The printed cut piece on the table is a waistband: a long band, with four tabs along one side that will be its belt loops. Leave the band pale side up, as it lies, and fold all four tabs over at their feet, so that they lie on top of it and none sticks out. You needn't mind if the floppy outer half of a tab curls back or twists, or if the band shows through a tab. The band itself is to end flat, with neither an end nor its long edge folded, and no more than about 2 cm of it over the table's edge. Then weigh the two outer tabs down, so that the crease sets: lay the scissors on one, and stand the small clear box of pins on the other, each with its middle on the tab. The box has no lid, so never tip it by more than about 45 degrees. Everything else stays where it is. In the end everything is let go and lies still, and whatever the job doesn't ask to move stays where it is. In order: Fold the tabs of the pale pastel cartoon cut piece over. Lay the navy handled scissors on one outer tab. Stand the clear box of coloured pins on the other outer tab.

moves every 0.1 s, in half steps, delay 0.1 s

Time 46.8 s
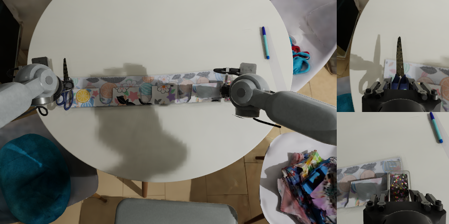C569 R550751367503589545600500493046e613645282 L412753372493589544599500517034e381635275

R473492510502494500490 L524496487502506500490
R475492509 L522498485500504500490e500492500
R473492512502496500490 L525498489500506500490
R471494512502494500490 L524500487500506502490
R471494510502494500490 L524500487502506500490
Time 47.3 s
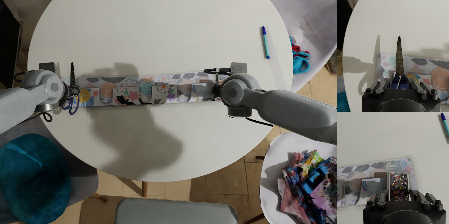C569 R543751368500589545600501498046e610646285 L418753368495589545599500512034e380634275

R473494508502496500490 L526500486502508500490
R475494507502496498490 L521502487500506500490
R477494509502496498490 L521502489500504500490
R479496509502496500490 L517502490500504502490
R485496510 L515502492
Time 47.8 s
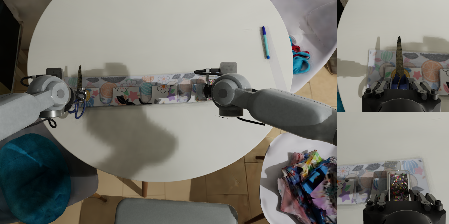C569 R537750368499589546600500502046e607646287 L423753365497589545600499507034e380634275

R489500507500498500490 L510508497
R491504507 L504512499
R491506507 L500514498
R491506507502498500490 L500512500
R493504507 L502512502
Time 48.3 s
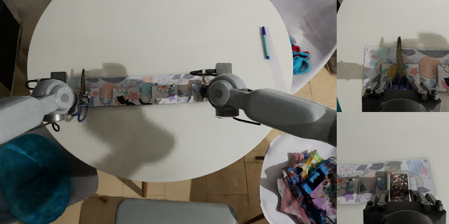C569 R534752368498589545600500504046e605647288 L425756364497589545600500506034e381635275

R495504507 L502510502
R495504507 L500508502
R493502507 L500508500
R495500507 L500506502
R499500508 L498508502
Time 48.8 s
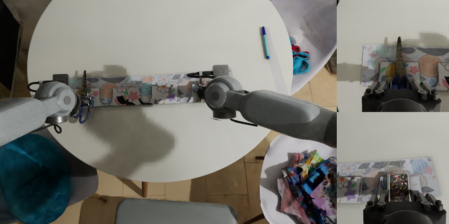C569 R532754368497589545600501505046e604649289 L425759363497589545600500506034e382637276

R501502508 L499508504e499512496
R503504508 L498510502e499512496
R501506508 L498508502
R501504508 L496506502
R501504506 L501506504
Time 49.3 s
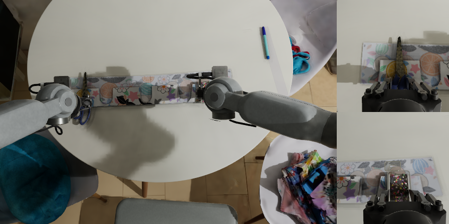C569 R532756368497589546600500505046e603649289 L425761363497589545600500506034e382638276

R501506506 L499508504
R503504506 L499506504
R502500504
R502498504
R502498504
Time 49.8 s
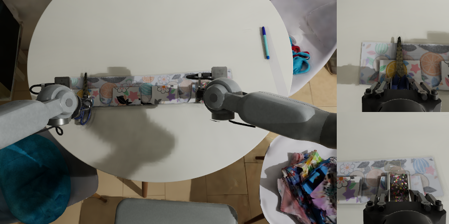C569 R532757369498589546600500505046e603650289 L425762364497589545600500506034e382639277

R502498504
R502498504
R502498504
R502498504
R502498504
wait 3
R500500502500498500522 L500500500500502500521
R500500502500498500522 L500500500500502500521
R500500500500500500518 L500500498500500500518
R498498500500500500505 L500500498500500500505
hold
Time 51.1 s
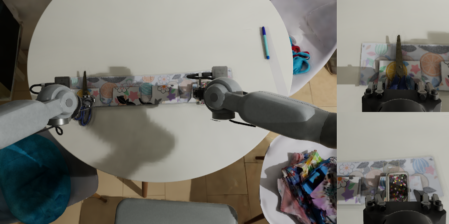C569 R533757369498589546600500505067e603649289 L425762364497589546600500506054e382639276

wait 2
R498474498 L500474498
R498448498 L498446498
R517428492506500501500 L483430494504500498500
R536424479510500501500 L470428484508500497500
R558432462512500498500 L446434469512500498500
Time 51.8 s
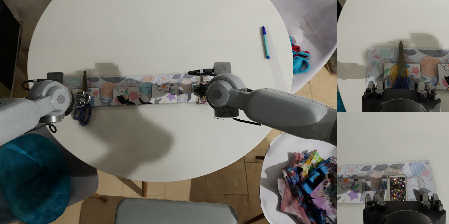C569 R534747367497588547600500505067e607645287 L422752362498588547600500506054e377635270

R567432457514500498500 L441438461514502498500e448492394
R574438450514500498500 L436440456514500498500e453496385
R576438448514502500500 L440438459514500498500
R548464468508502501500 L469462478508500499500
R523488487 L495486495
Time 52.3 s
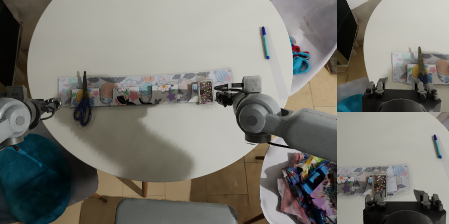C569 R550730356498582558600499505067e624638273 L404736352498582557600498506054e366632245

R506500497 L508496503
Re498492502 L502498504
Re499492504 L501498504
hold
hold
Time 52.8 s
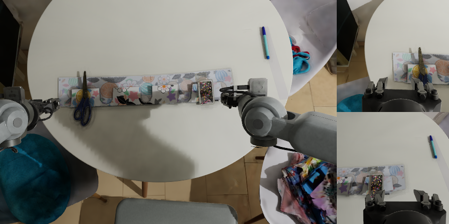C569 R551730356498581558600499505067e626637271 L405736352498582557600498506054e366632243

hold
hold
hold
hold
hold
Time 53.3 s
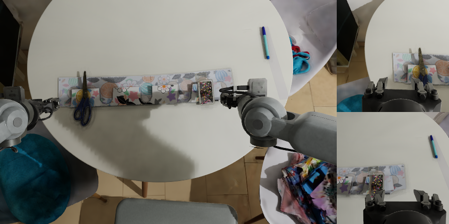C569 R550730356498581558600499505067e626637271 L405736353498582557600498506054e366632243

hold
hold
hold
hold
hold
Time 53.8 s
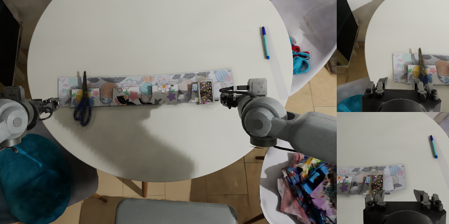C569 R550730356498581558600499505067e626636271 L405736353498582557600498506054e366632243

hold
hold
hold
hold
hold
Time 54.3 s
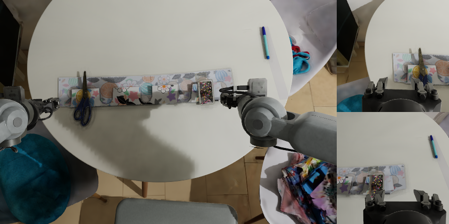C569 R550730356498581558600499505067e626636271 L405736353498582557600498506054e366632243

done
